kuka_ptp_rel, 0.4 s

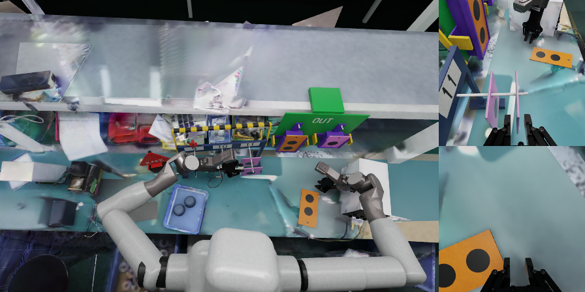R joints 57 87 -80 -86 33 19 54, 373 -469 62, 20 27 -94, 81 -59 0, 21. L joints -59 46 67 -109 -53 33 -30, 395 -51 234, 11 -86 -51, -99 -12 -1, 19. Camera 77 54 1222, 39 -1 -92, 2 -100 2

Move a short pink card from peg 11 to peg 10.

R: PTP_REL {A1 0.04, A2 -0.01, A3 0.03, A4 0.01, A5 -0.03, A6 0.13, A7 0.11}
R: GRIP(22.0)
L: PTP_REL {A1 0.39, A2 -4.77, A3 1.56, A4 2.81, A5 1.25, A6 0.02, A7 2.21}
L: GRIP(19.6)
